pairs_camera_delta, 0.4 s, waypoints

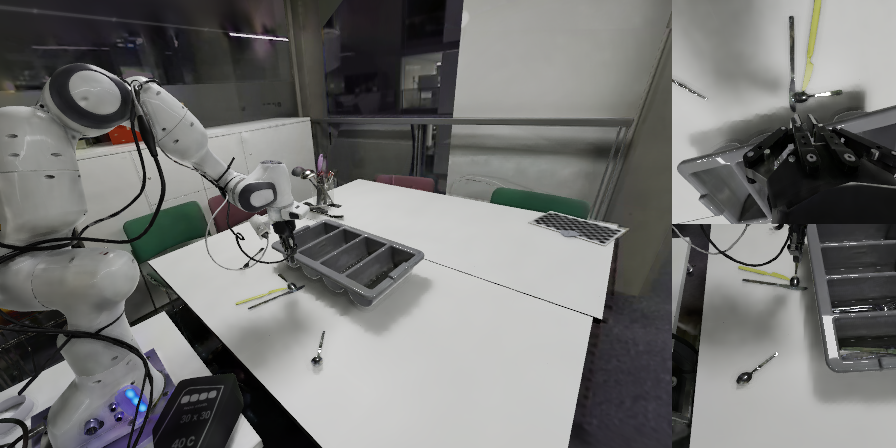R -155 121 996, 10 89 44, -48 -35 81, 16. Camera 650, -7 -90 -42

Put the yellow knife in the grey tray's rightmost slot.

position x=-123 y=+96 z=+7 rotation rx=-1.3 ry=+3.7 rz=+2.9 grip=+1
